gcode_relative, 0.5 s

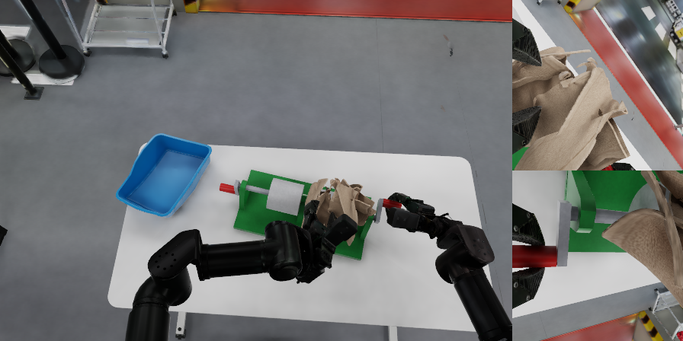R 576 -392 115, 59 30 -75, 80 -23 55, 26. L 529 -173 206, 80 -24 -55, -51 -75 -42, 50. Camera 79 2 1354, 45 2 -89, -1 -100 -2

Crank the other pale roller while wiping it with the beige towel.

T1 G91 G1 X-1.1 Y0.4 Z-14.6 A0.0 B0.0 C0.0 S0.0
T2 G91 G1 X-0.3 Y0.3 Z0.0 A0.0 B0.0 C0.0 S14.8
